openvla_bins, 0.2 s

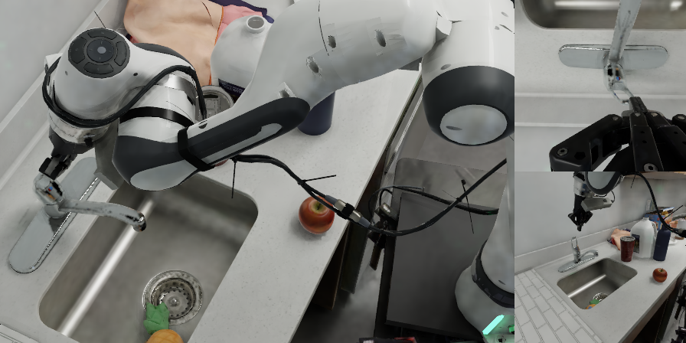R -300 -16 1223, -34 36 87, -43 76 -48, 0. Camera 1252, -1 -54 -84

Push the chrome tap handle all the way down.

124 128 130 127 127 130 0
